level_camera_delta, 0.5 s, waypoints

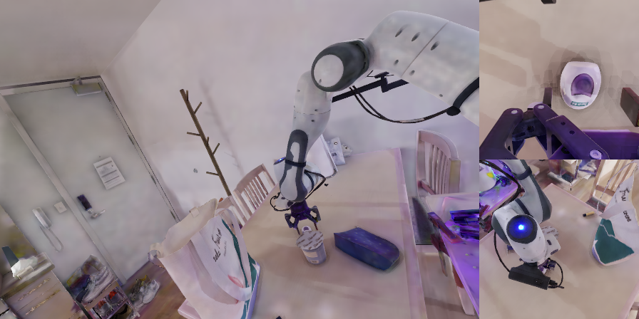R 75 592 783, 0 100 -2, 99 0 -17, 72. Camera 613, -9 23 97, 92 39 0

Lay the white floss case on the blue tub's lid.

R495506507502502500446
